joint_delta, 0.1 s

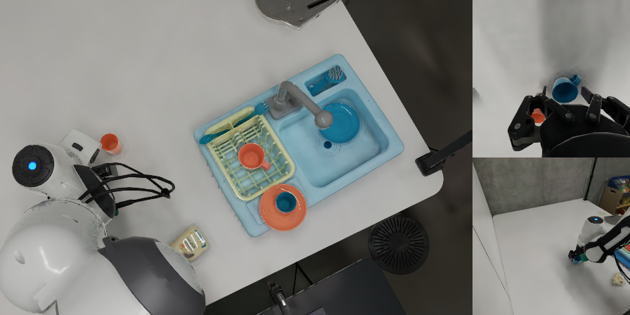R joints 19 53 -4 -106 1 165 28, 617 154 30, 12 -2 -99, 19 98 0, 85. Camera 284 -49 1097, 22 -11 -97, -45 -89 0

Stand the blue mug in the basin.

R500500500500500500500496
